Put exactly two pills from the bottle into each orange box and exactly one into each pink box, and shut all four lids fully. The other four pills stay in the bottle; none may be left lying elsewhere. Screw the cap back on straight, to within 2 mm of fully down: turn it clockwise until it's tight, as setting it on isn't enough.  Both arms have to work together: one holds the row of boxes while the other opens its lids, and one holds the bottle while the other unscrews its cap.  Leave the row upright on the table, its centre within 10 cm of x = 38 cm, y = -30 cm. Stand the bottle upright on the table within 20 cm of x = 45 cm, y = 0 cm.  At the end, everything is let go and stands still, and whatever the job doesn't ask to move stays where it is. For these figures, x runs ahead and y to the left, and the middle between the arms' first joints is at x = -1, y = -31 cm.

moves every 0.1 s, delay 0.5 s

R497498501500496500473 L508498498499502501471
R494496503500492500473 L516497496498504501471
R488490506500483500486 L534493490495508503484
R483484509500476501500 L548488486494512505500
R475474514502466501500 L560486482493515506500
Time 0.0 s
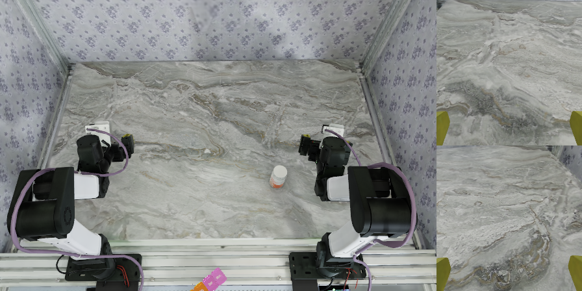C560 R584722387520544588598496480093 L415721389495545589600499506093

R467464519504458502500 L564490480491515508500
R461460520504452502500 L566492480489515509500
R456463515503448502500 L566489481489515509500
R457468509502451502500 L563486481489514509500
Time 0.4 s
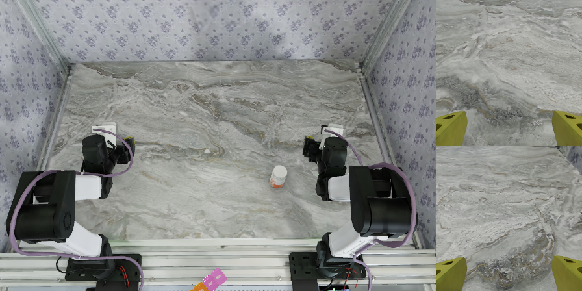C560 R583723387513546588599496487067 L422722387501549587600499499065

R459476504500454503500 L562486480489513509500
R467489498498464503500 L563487479489513509500
R474494494497472503500 L563491478488513509500
R482496492498481503500 L562497477486513510500
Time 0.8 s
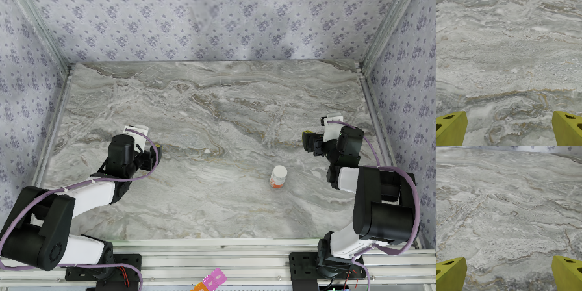C560 R578715393482545587598498521067 L447720380518557580597505475065

R489496494498488503500 L562498476486513511500
R494495496499493503500 L563496477487514511500
R497495498500495502500 L563495477487514510500
R498494500500496502500 L563495476487515510500
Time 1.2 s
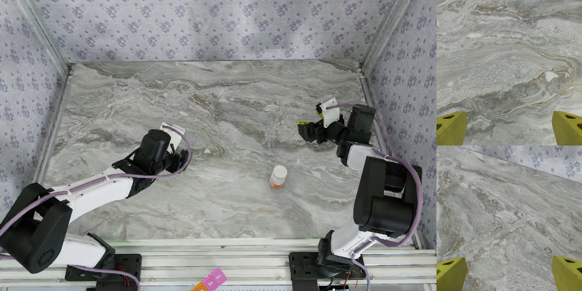C560 R569708398450543575583497556067 L472714374530565569588508454065

R498493501501497502500 L564497474486516510500
R498494501501497502500 L565497471485517510500
R499497500 L565498469484519511500
L562500468484519511500
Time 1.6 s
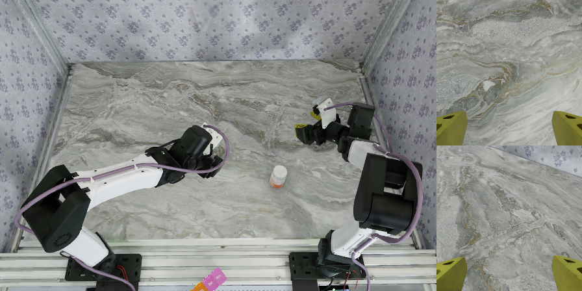C560 R566708396442544569576499565067 L497711368536576555577509437065

L557503467485520512500
L541512469486517511500
L528518472488514511500
L509522478490510510500
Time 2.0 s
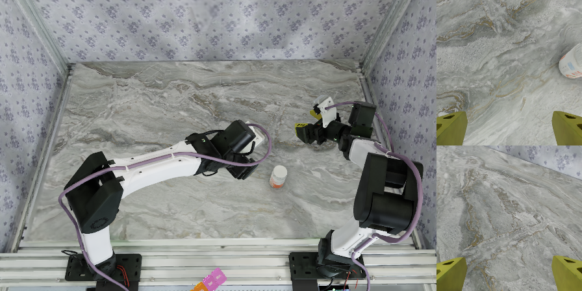C560 R565707396440543567575500567067 L521708363539583541565508424065

L500520485493506508500
L495513488495504506500
L498507491496504503500
L499506492497504503500
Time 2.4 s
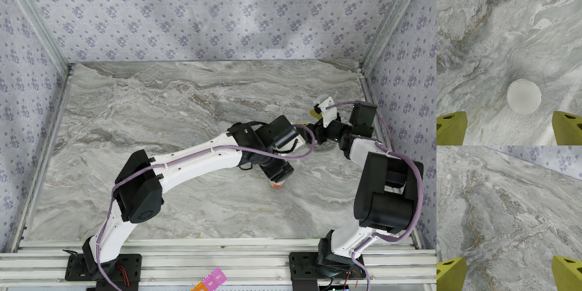C560 R565707396439543567574501567067 L543707357540588526551502414065

L499506492497503503500
L499506492497503503500
L499506493497503502500
L500504494498503502500
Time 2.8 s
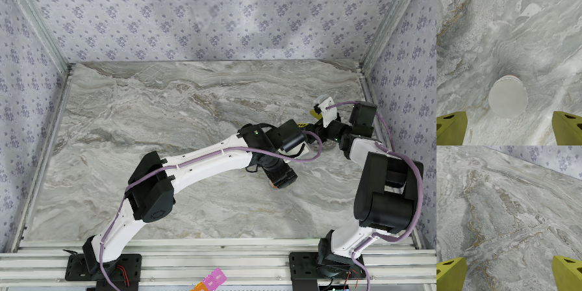C560 R565707396439543567574501567067 L544711355536591520547501412065

L501502495
L501501497
hold
hold
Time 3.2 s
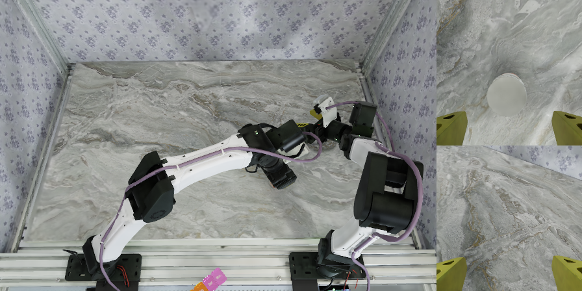C560 R565707396439543567574501567067 L544711354535592519546501411065

hold
hold
L502500503500499499513
L503500506500499499513
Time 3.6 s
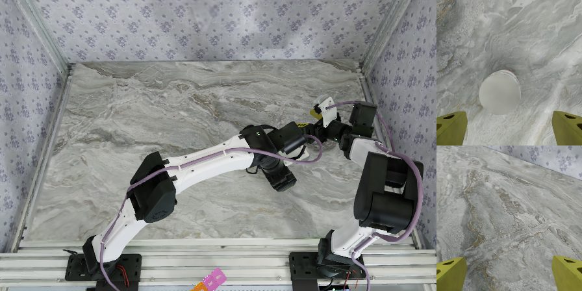C560 R565707396439543567574501567067 L544712353534592517544500410065

L506503510500499499508
L507506514
L505515512
L502522510
L498522509
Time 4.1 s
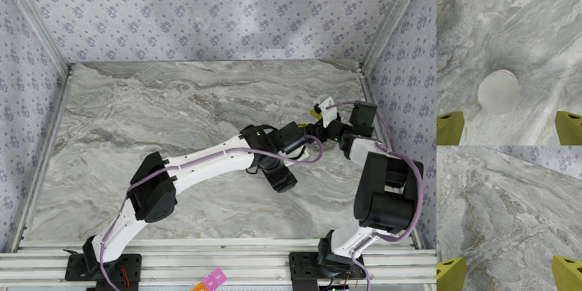C560 R565707396439543567574501567067 L544712353535592517544500410073

L498521509
L498517509
L499511509
L499507510
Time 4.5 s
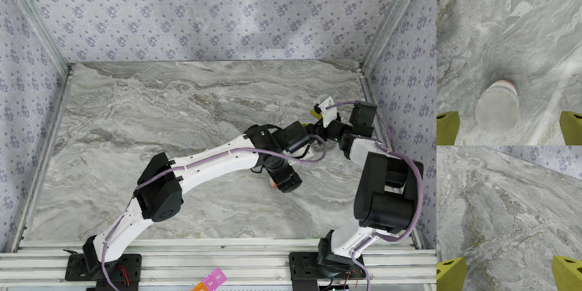C560 R565707396439543567574501567067 L548714354535592516543500410077

L498507509
L497508508
L497508508
L497506507
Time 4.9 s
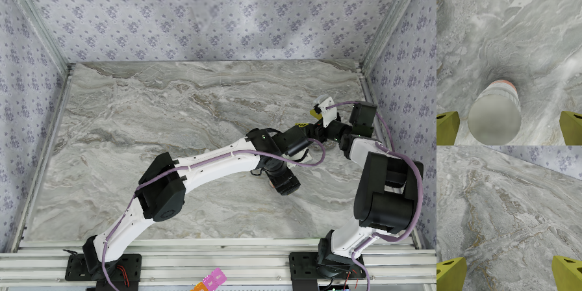C560 R565707396439543567574501567067 L548719354534593516543499410077

L499502505
hold
hold
hold
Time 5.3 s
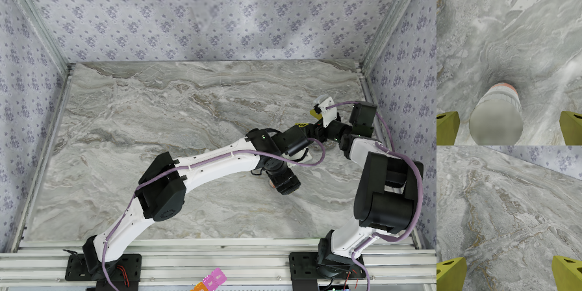C560 R565707396439543567574501567067 L548719355535592516543499410077

hold
hold
hold
hold
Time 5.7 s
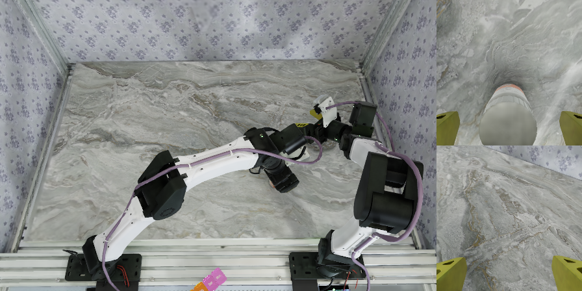C560 R565707396439543567574501567067 L547720357535592517544499410077

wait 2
L500500499500500501460
L500500498500500501460
L500500499500500500460
L500500499500500500460
L499500500500500500461
L500500499500500500461
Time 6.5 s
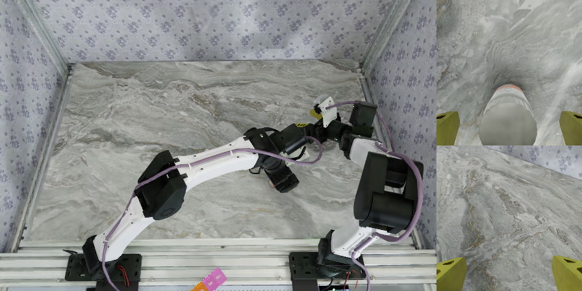C560 R565707396439543567574501567067 L547721357535592517544499410068

hold
L498491499
L497484499
R495500493500496500500 L492469500501505498490
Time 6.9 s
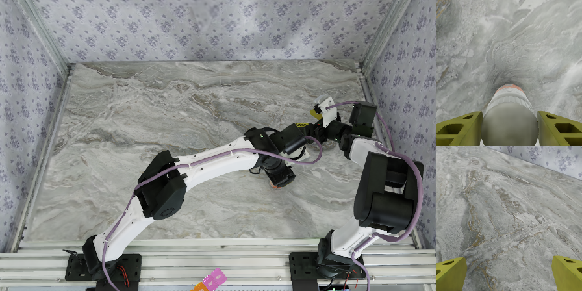C560 R565707396439543567574500567067 L547721357535592517544499410040

R490500487500491500500 L487454500503509495490
R479502470501479502500 L480448503506518489490
R468503454500467504500 L473444508509525483490
R458505439501456506500 L474448515513533475490
R451507429500450508500 L481456521516539469490
R447511426498452510500 L486465519518543466490
R445510426496456511500 L489469516520546465490
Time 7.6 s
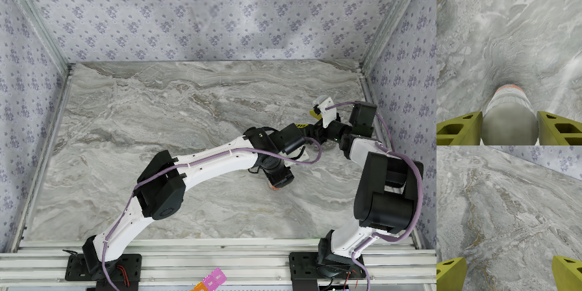C560 R565707395437543565572499570067 L545720355535593514539499408040

R446505438496467511500 L490470513521548463490
R453499454496478510500 L489468511521549462490
R465496470496488509500 L489464509521546464490
R474499478494494508500 L488466505519544466490
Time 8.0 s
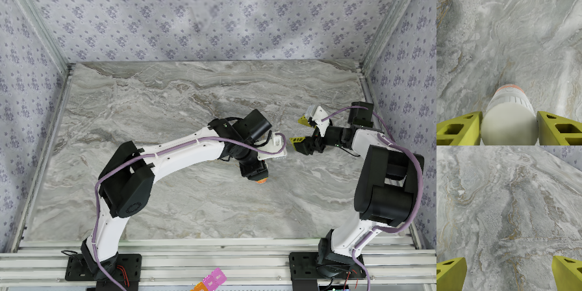C560 R556709384418542539541494591067 L531715359550586506513499401040

R483499482494498507500 L492475499515536473490
R489498485494499506500 L495481496510529480490
R491495486494499506500 L498484492505519486490
R492494486494499506500 L500483492502512490490
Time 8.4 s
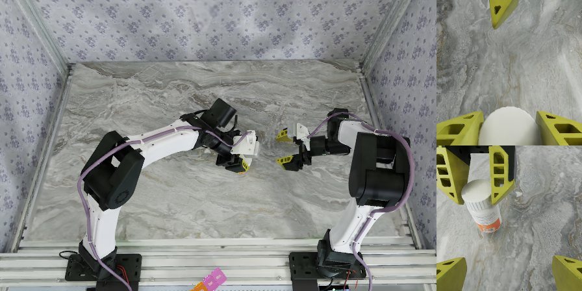C560 R542713371409540510509494599067 L523715365571570490475511404039

R492494486494499506500 L500485494500507493490
R492494486494499506500 L500487497498504495490
R493494487494499505500 L500487499498502496490
R495494490496499504500 L500488500498501497490
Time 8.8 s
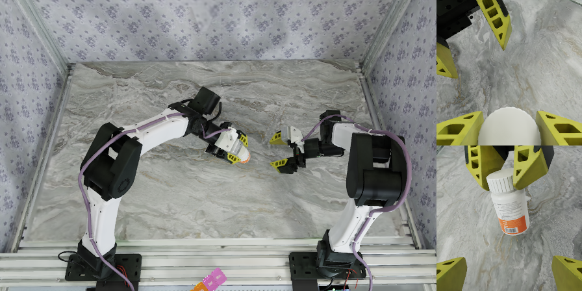C560 R539715370408539508506494600067 L520711368580556476452534419039

R497495493497500502500 L500490500498501498490
R498496494 L500493500
R499498496 L500496500
hold
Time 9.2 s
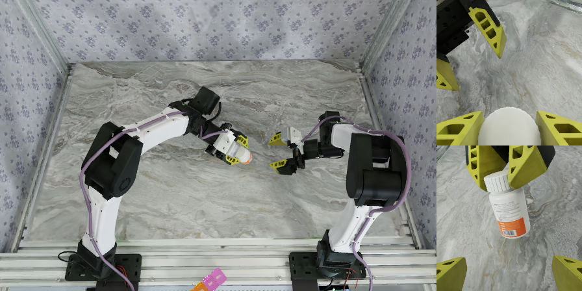C560 R538715368407537507506496600067 L520710366580553471448538424039

L499502499
hold
hold
hold
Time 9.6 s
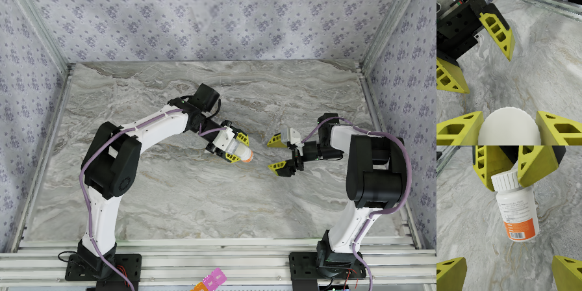C560 R537713366406534506505498600067 L520707367581550470448539424039

hold
hold
hold
hold
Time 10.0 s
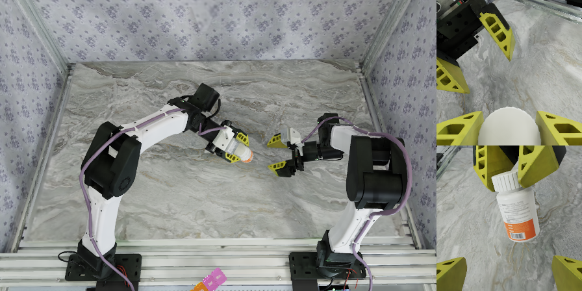C560 R537713366406534505505499600067 L520707366581550469448538424039

hold
R495503503500500500513
R489505505500500500513
R475509511501500500507
R465511517
R460512521505501500495
R461512525506503499495
R470510525506504499500
R476509522506504500500
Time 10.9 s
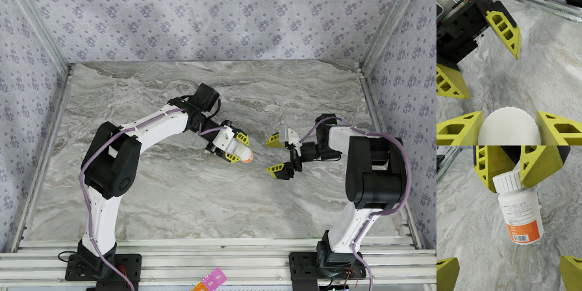C560 R534714365406534504505503600079 L520707366581550469448538424039

R485508517505503500500 L503500500
R493507515504504500500 L503500499
R498506514504503499500 L502500499
R500506512505503499500
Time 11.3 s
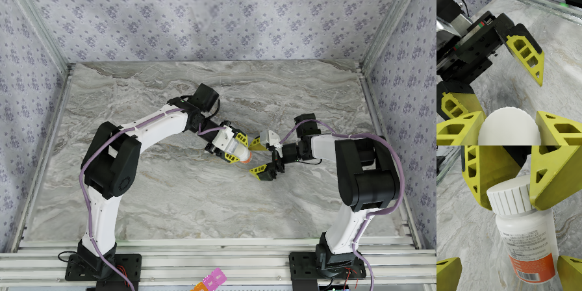C560 R522717366406535501502505600075 L519707366581551469448536423039

R500507510505502499500
R500507510505502499500
R500506508504501499500
R500503506504501499500
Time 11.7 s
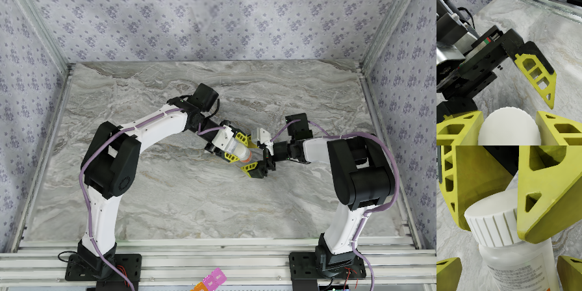C560 R517718368406534502504504600075 L519707367581550470448537423039

R500500504503500500500
R500499503
hold
hold
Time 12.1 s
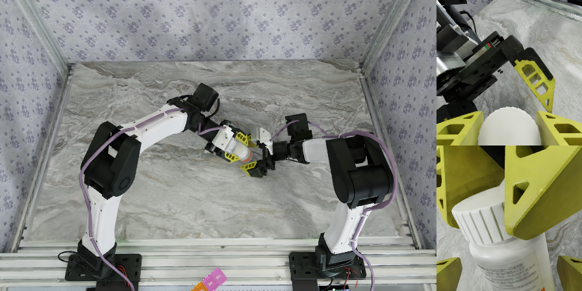C560 R517719369406534504505503600075 L519707367581550470448538423039

hold
hold
hold
R500498500501500500480
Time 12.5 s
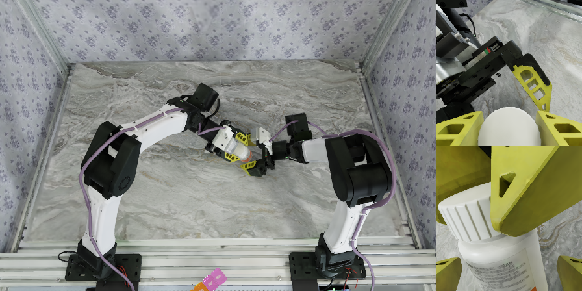C560 R517720371406535505506501600075 L519707367581550470448537423039

R500498500501500500480
R500498500500500500490
hold
hold
hold
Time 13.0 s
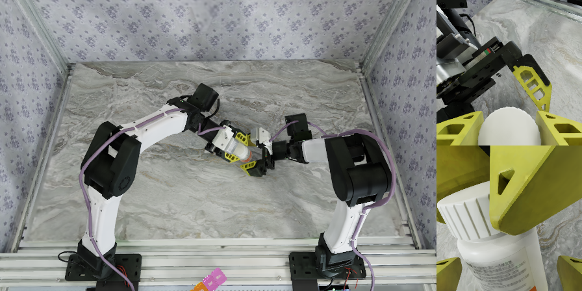C560 R517720371406535505506501600070 L519707367581550470448537423039

R501498499
R503498498
R505497496500500500493
R507496494500500500493
R507494491499500500493
R508493490
R508492489498500501495 L499500502
